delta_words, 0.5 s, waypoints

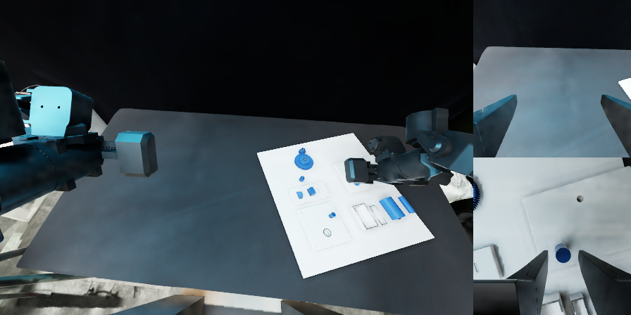R 371 472 239, 1 95 30, 100 1 -5, 30. L -207 258 203, 6 64 77, 100 0 -7, 85. Camera 541, 0 84 55, 100 0 0

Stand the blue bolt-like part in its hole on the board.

R down 21 tipaway 0 open 1 L right 0 tipaway 0 open 1
